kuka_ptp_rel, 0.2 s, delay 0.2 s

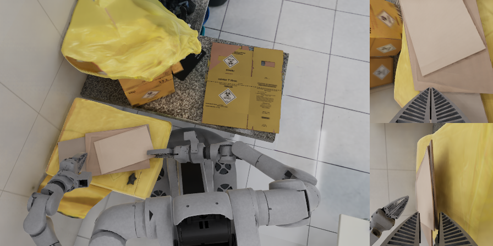R joints -77 -37 -54 -88 102 -34 16, 306 169 117, 12 96 -24, -3 -24 -97, 33. L joints 132 18 -48 -115 48 -43 -43, 320 457 153, 68 -14 -72, -71 15 -69, 0. Camera -46 30 1442, 34 -1 -94, -9 -100 -2

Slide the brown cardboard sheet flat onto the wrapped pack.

R: PTP_REL {A1 0.97, A2 0.75, A3 -0.72, A4 1.90, A5 -0.96, A6 -0.39, A7 1.58}
R: GRIP(33.5)
